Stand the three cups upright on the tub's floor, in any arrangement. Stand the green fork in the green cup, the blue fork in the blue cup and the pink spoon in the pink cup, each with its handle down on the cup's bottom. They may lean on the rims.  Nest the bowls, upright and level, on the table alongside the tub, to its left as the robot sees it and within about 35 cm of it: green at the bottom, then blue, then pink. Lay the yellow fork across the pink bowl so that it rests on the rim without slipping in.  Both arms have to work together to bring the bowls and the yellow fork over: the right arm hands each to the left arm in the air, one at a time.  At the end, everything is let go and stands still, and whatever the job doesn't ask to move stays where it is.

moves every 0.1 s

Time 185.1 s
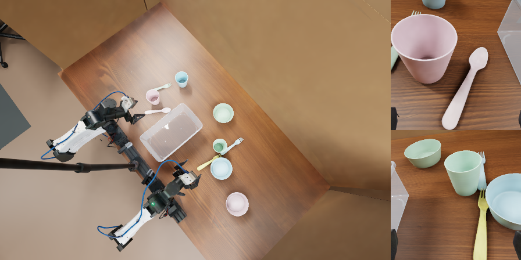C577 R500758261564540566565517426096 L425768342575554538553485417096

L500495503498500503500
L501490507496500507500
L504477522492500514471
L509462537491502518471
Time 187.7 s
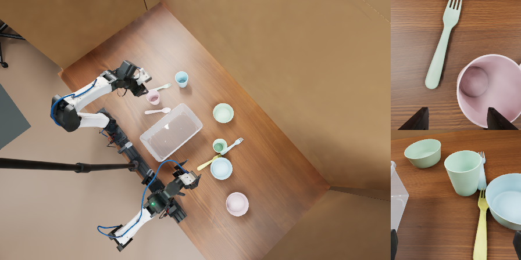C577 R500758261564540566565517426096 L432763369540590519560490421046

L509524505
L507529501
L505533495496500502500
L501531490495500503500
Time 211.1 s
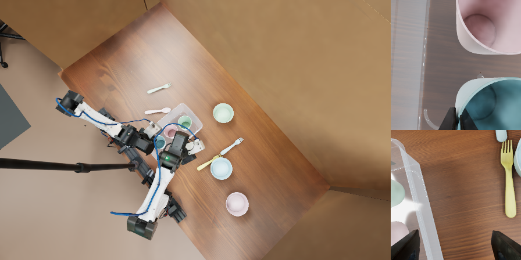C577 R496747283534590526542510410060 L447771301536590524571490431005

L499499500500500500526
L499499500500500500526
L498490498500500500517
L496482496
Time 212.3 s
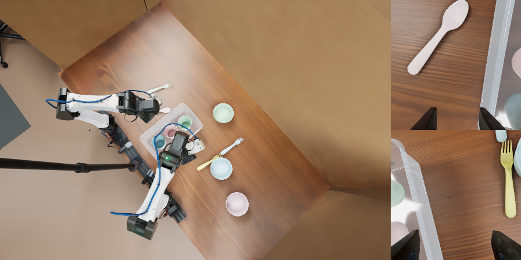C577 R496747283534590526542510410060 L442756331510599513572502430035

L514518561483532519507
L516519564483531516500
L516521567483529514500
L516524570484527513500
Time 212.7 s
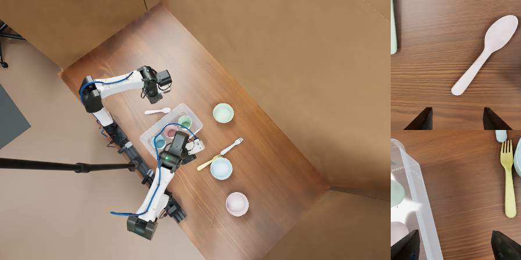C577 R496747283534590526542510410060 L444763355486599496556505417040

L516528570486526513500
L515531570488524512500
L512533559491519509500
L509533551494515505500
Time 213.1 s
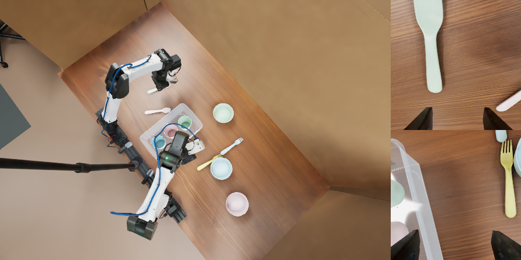C577 R496747283534590526542510410060 L447772374471595487542500409040

L506527531496510502500
L505522518498507500500
L505514508498505499500
L506509506499503499500
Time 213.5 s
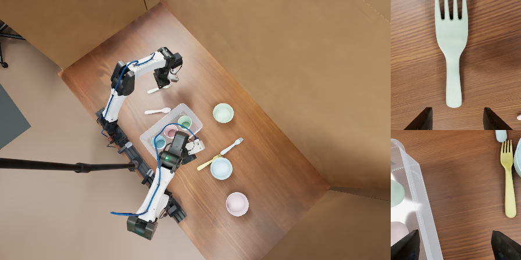C577 R496747283534590526542510410060 L447778381467593486535499406040

L506508505
L507508505
L507507505
L507507504
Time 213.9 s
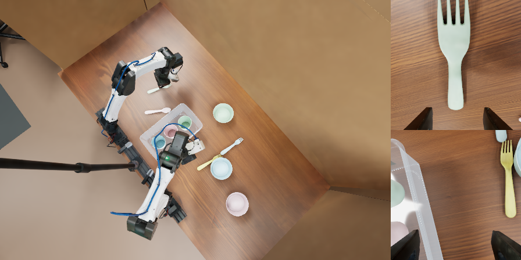C577 R496747283534590526542510410060 L447778382467593487534499406040

L505506503
L503504501
L502501500
hold
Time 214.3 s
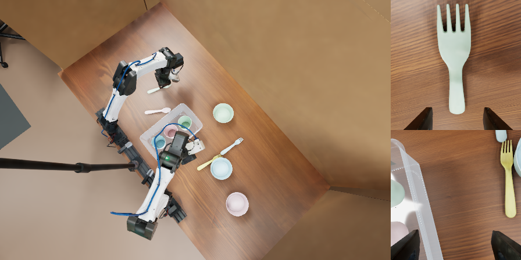C577 R496747283534590526542510410060 L448780382466593487533498406040

hold
L501507500
L500515501
L498522499
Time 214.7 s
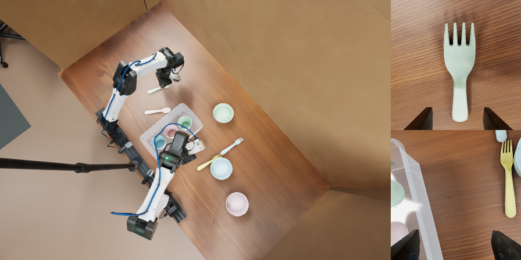C577 R496747283534590526542510410060 L450781384469595489533500406040

L494526495497499502500
L492525492496499503500
L492521491496499504500
L492514491496500503500
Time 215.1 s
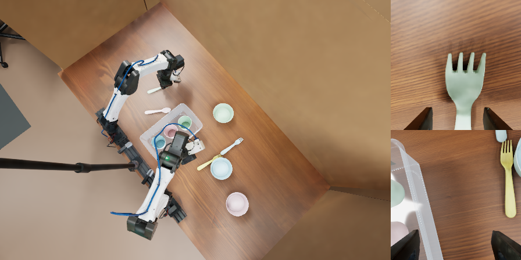C577 R496747283534590526542510410060 L449788384469594489533500406040

L493510491497500503500
L493507492497500502500
L494506492497499502500
L493506492497500503495
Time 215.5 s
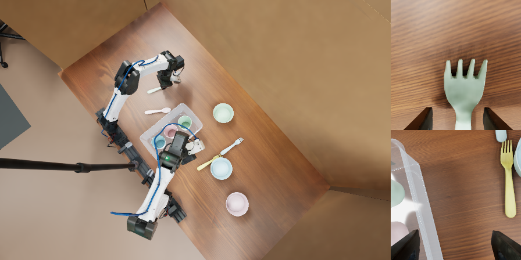C577 R496747283534590526542510410060 L449789384469594488533499406039

L493505492497499503495
L495504494498499502492
L498503496499499501495
L499502498499499500492
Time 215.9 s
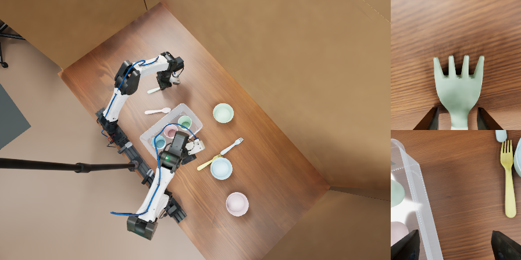C577 R496747283534590526542510410060 L448790383467594487533498406031

L500501499500500500494
L500501499500500500472
L499501498499499500475
L500492498499499500487
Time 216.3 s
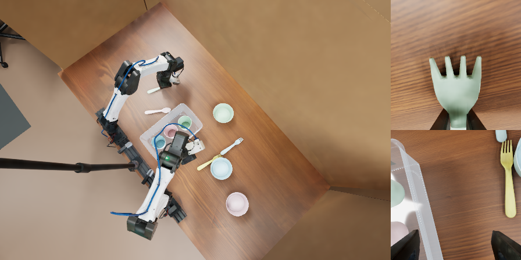C577 R496747283534590526542510410060 L448790383467593487533499406014

L500484499499500500487
L504464497501501495487
L509445500504501490490
L522427490508503479490
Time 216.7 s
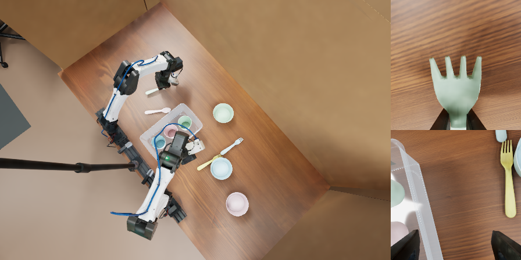C577 R496747283534590526542510410060 L446784380467593483534495406014

L535415480511506469490
L541416466511507464490
L543426453508509465490
L543437446506509467490
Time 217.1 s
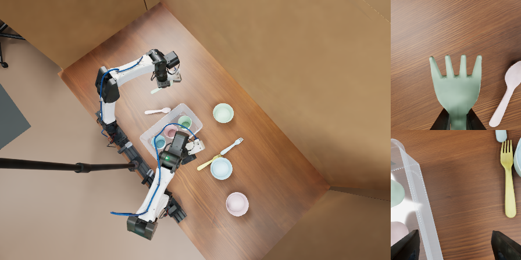C577 R496747283534590526542510410060 L457763372498600495528496404014

L542442445505508468490
L542444442505507468490
L541444441505506467490
L540447439504505468490
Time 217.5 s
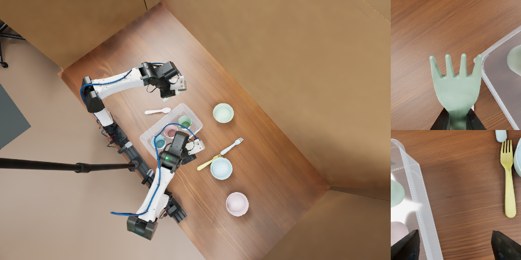C577 R496747283534590526542510410060 L475747353537593501514496401013

L539450438504504468490
L539460436504504469490
L537469436504504470490
L526496448503501478490
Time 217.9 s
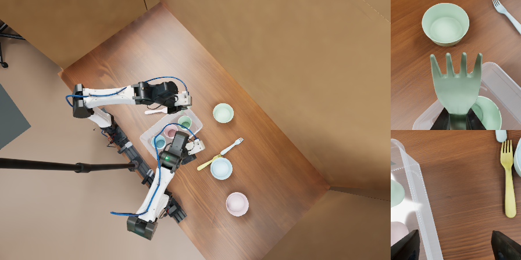C577 R496747283534590526542510410060 L490737333566575499503497400013

L516519462503498485490
L502533482502496493490
L495534494502495497490
L493530502502495499490
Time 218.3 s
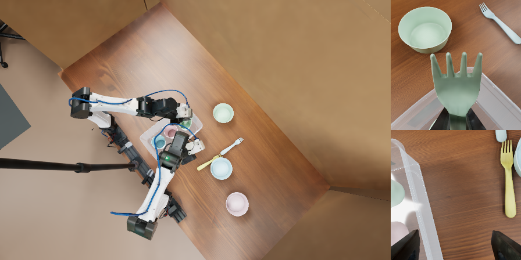C577 R496747283534590526542510410060 L493751322575566499502497400013

L495529502502496499490
L496530501502498499490
L496533500
L496526500
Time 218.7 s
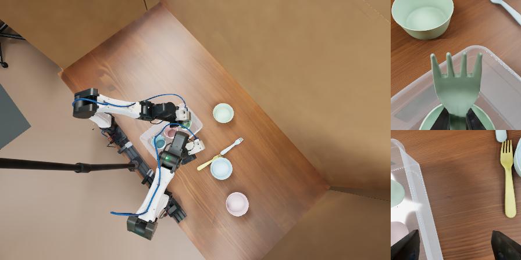C577 R496747283534590526542510410060 L492761322575566500503497400013

L497517501
L500504501
L502498501502498498490
L503494501502498498490
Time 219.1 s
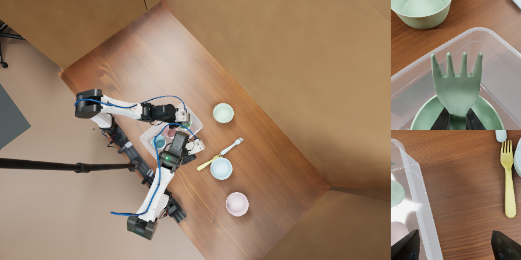C577 R496747283534590526542510410060 L490767322574567500503497400013

L503494501502498498490
L503494501502498498490
L503495501502498498490
L502495501
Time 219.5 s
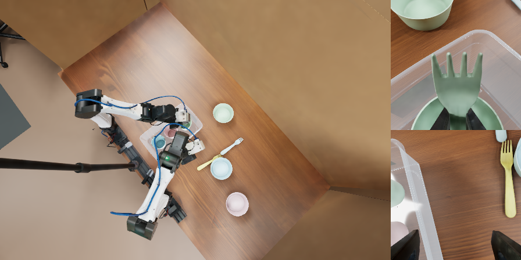C577 R496747283534590526542510410060 L491766322575566501504498400013

L502496501
L501496501
L501496501
L501497500
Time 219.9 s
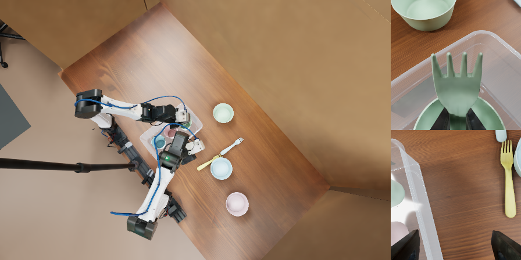C577 R496747283534590526542510410060 L491766322575566503505499400013

L501496500
L501497500
L501497500
L501497500
L501497499
L501497500
L500497500
L501497500
L501497500
L501497500
L501498500
L501497500
L500498500
L501498500
L500497500500500500516
L500497500500500500516
L495492500500500500512
L491487500
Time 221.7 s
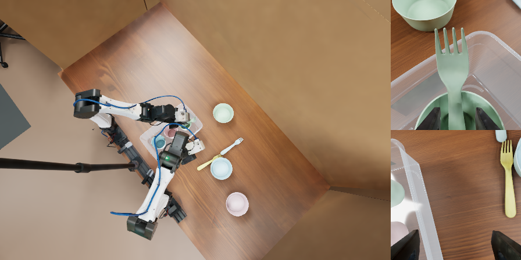C577 R496747283534590526542510410060 L490765322575566503505499400028

L480472501499499504500
L470463503498498509500
L465460515497496517500
L464462526495494522500
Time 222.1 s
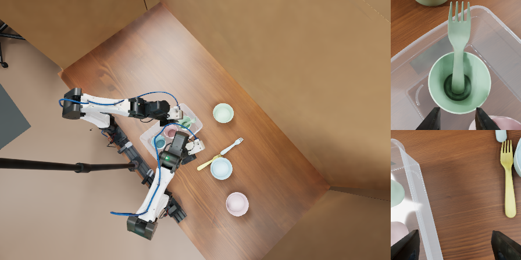C577 R496747283534590526542510410060 L476755324559580503507498400028

L462479537494493527513
L461493540493494529513
L462510540493496532517
L462524540492497534511
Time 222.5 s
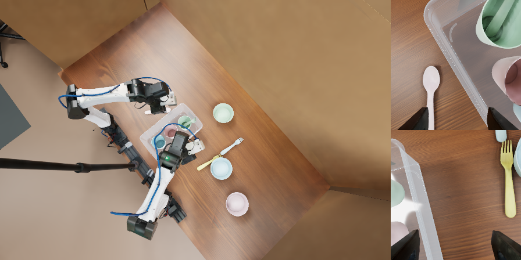C577 R496747283534590526542510410060 L459751337525597501520495402049

L464535538492497535508
L466542536493498535500
L472550528493498534500
L476556523494498534500
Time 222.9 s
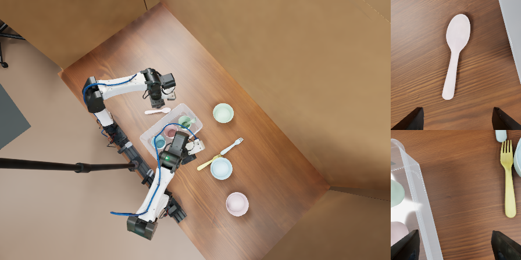C577 R496747283534590526542510410060 L448763347488599491528495404054

L484555514496498526500
L489551509498499519500
L493537504500499511500
L492530501500499508500
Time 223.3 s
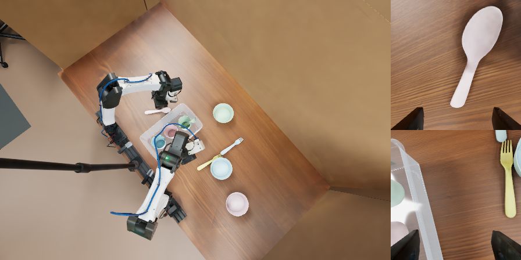C577 R496747283534590526542510410060 L447775349472595489529497404054

L490522499499499507500
L488518498498499507500
L489516498498499507500
L489515498498500507500
L489515498498500507500
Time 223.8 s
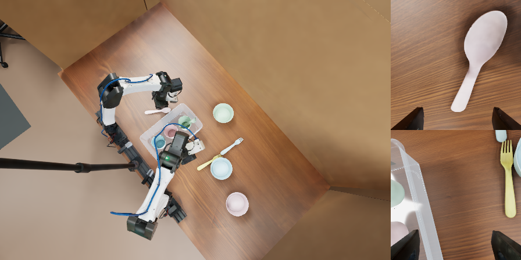C577 R496747283534590526542510410060 L447776349472595489529497404054

L489515498498500507500
L491512498499500506500
L495506500
L498502501
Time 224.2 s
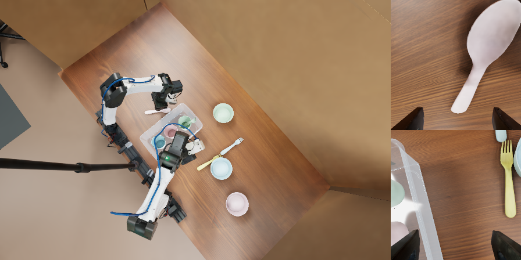C577 R496747283534590526542510410060 L445779349467593488529498404054

hold
hold
hold
L502508499500499500500
L504514498500498500500
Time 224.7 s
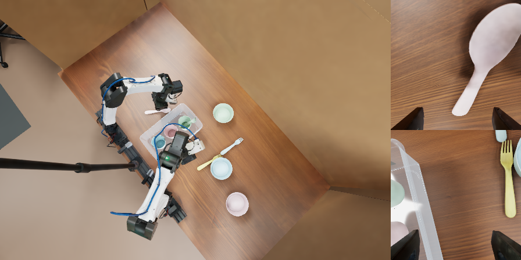C577 R496747283534590526542510410060 L445780349467594488530498404054

L503520496
L502521494
L502517493
L501513493
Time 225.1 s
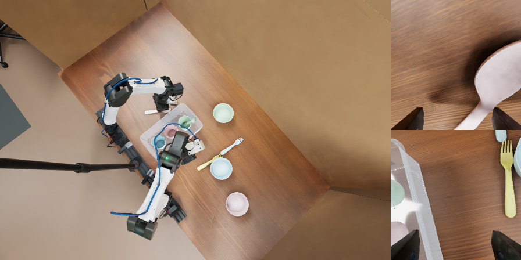C577 R496747283534590526542510410060 L445788349466593488532499405054

L502507493
L502503494
L503501495
L503501495
L503501495498501499495
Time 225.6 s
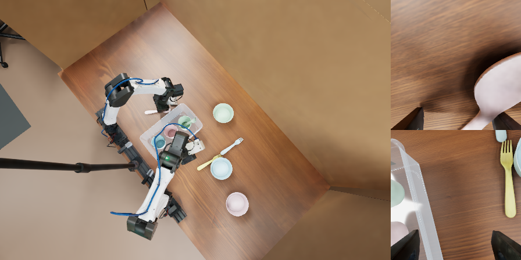C577 R496747283534590526542510410060 L445789349466593488532500405053

L502500495498501499495
L502500496499501499494
L502500497
L501500497499500500493
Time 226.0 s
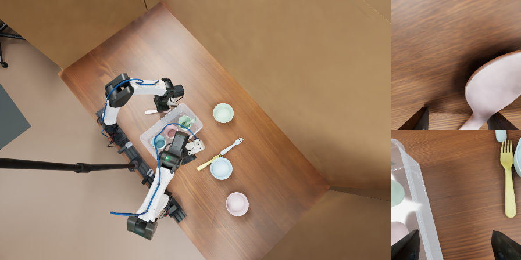C577 R496747283534590526542510410060 L445790348466593488531500405046

L501500498499500500494
R504497503 L501500499499500499460
R507495506501499501500 L501500500499500499460
R516495513 L500492502500500500483
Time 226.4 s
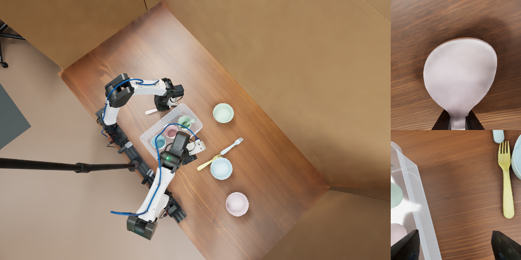C577 R497747282534590526541510409060 L446790347467593487532499405012

R522495521501497502500 L498484504500500500489
R529498530502495503500 L499465509501501495489
R533500535503493504500 L502447514502502490489
R535503538503492504494 L512425514505506475490
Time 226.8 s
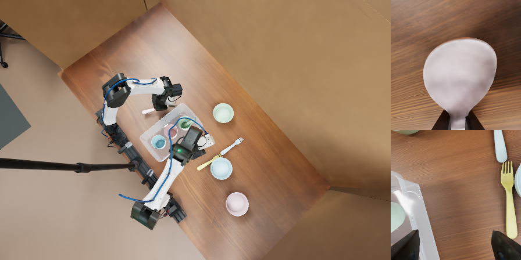C577 R509748289532591525541511409059 L443782347466593486530497405012

R536506540503492504494 L518413512507508463490
R537509541503492505491 L522410498506511459490
R537511541503492505494 L523416485505512459490
R538512541504492505494 L527430469504513461490
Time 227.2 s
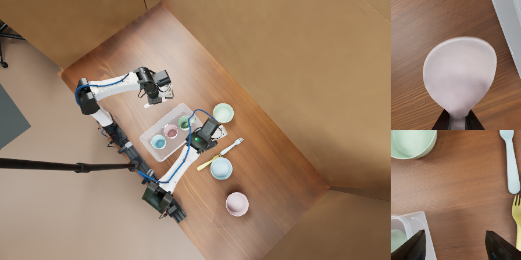C577 R522752300528592526543512411049 L451755347508600496520494402012

R537512541504492504500 L531437457504514462490
R537514541504492504500 L533447444503514463490
R537515541504492504500 L534455441502511464490
R535518539504493504500 L533469437501509466490
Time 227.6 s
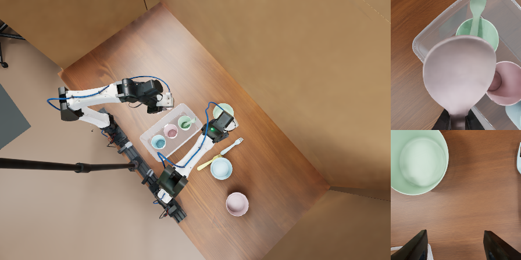C577 R536757311523593529547516413047 L466739329552586496499496400012

R532520536504493505500 L531480436500508467490
R525521531503494505500 L522506447500504475490
R521521528503495504500 L514526460501500483490
R515519523502496503500 L502539483501496493490
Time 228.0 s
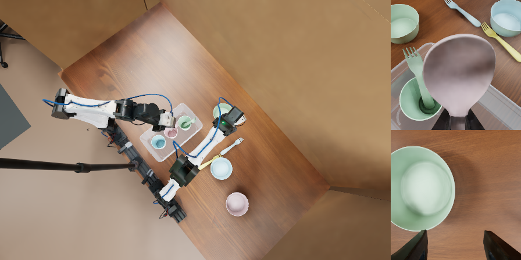C577 R545764320520593531549518415047 L475742308574566488486497401012

R511518519502496502500 L495540499501495498490
R507515515502497502500 L493537508501494500490
R505513512502498502500 L494535507502495500490
R504509511503498501500 L494535507502496500490
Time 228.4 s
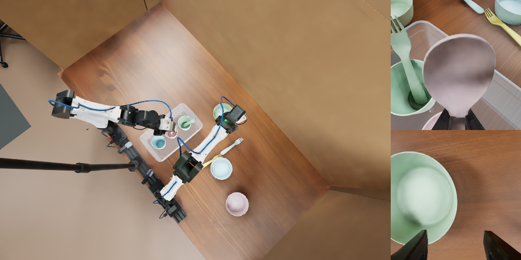C577 R547768322518593531550518415047 L474754308575565489488497401012

R503505510503498501500 L494536506502497501490
R502504508502498501500 L495528505501497501490
R501504507502498502500 L496520505501497500490
R501504507502498502500 L499508506501497499490
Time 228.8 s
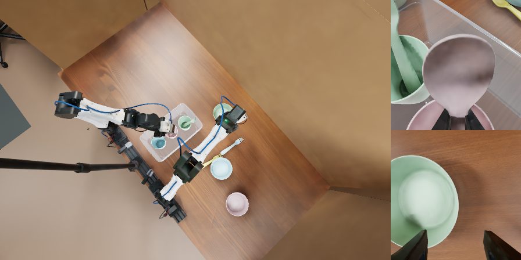C577 R547768323519593531550519415047 L472765308575566490488498401012

R501505507502498502500 L499502506501497499490
R500505505 L501498506502497499490
R500503503 L501497506501497499490
R500500502 L501497506501498499490
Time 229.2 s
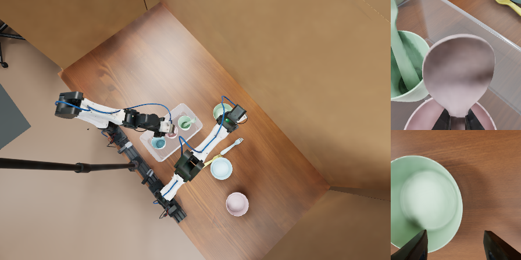C577 R547770324516593533551521416047 L472766308574566490489498401012

L501497505
L501497505
L501497504
L501497502
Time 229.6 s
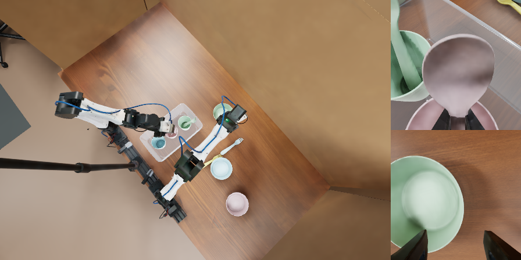C577 R547770324516593533551521417047 L472766308574566491489498401012

L501497501
L501497501
L501497501
L501497500
L501497500
L501497500
L501497500
L501497500
L501498500
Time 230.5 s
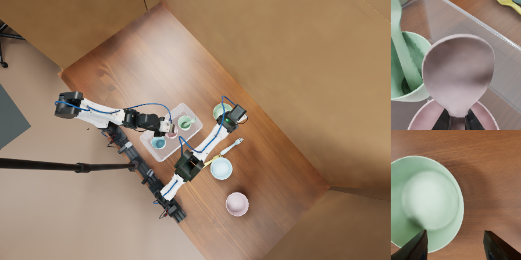C577 R547770324516593533551521417046 L472766308575566491490498401012

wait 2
R503505501 L500498500500499500517
R506511502 L500498500500500500517
R507520505 L496493501500500500513
R507529506 L491488501
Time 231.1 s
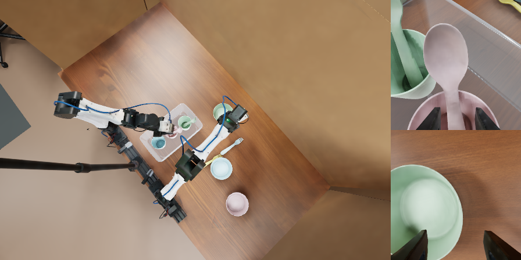C577 R550772326518592535551521417046 L470765309574567491490498401028

R505531507 L488476504499496500500
R503530507 L486468506497493501500
R502521507 L489459511494487503500
R501515506 L493454515492483504500
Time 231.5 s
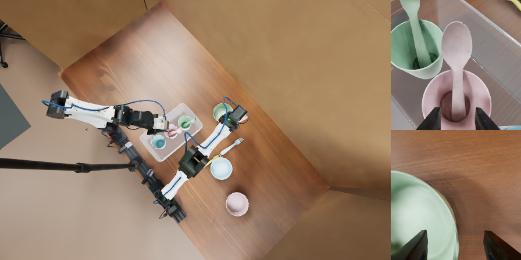C577 R551781328517593533551521416046 L463757311570572495497495400028

R500508504 L498453521489477507507
R500505502 L501454526488473509507
R499504501499500500494 L505456528487470509510
R499504502499500500494 L508461529486469511507
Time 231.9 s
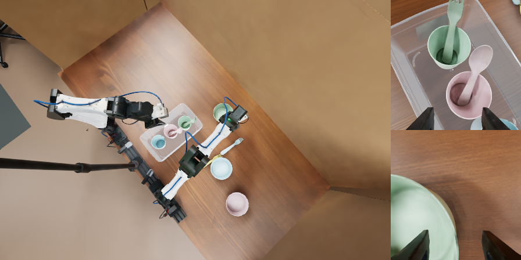C577 R552782328517593534551521416042 L462741318560580504525486404039

R499504501499500500493 L509465529486469512506
R499505501499500500495 L510465528486470511500
R499505500499500500491 L512467524488472509500
R499504500499500500493 L513469521489475509500
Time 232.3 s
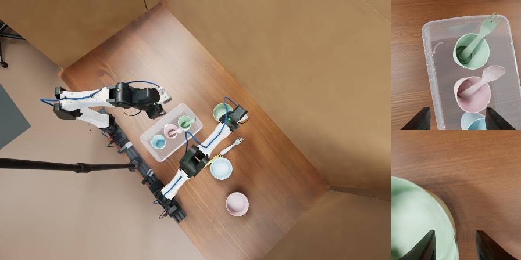C577 R552782328517593534551521416032 L463728327545589509555481418043

R499502499500500500488 L514475516491479507500
R499501500500500500491 L516480513492482506500
R498501499500500501474 L515488506495489503500
R498501499499500501478 L515494501497493502500
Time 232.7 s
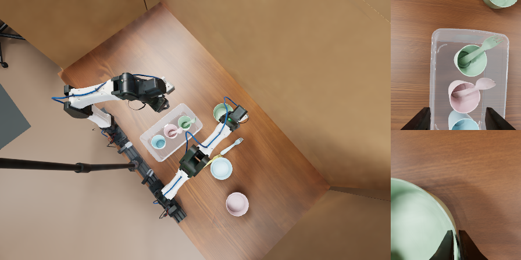C577 R552782329517592534551521417005 L467720331539592509568478430043

R498493498499500501495 L509500499498497502500
R499484498 L507503499
R497463497 L504505499
R497444498502499498500 L504506498
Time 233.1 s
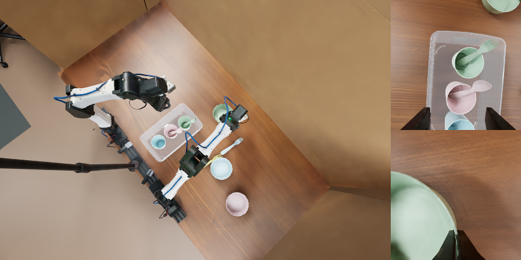C577 R550781327514594531550520416003 L468719331539592509570478432043

R491425495504497497498 L504506498
R486408492505495495498 L504506499
R478395489507494493498 L503505499
R473389490510493491498 L502503499
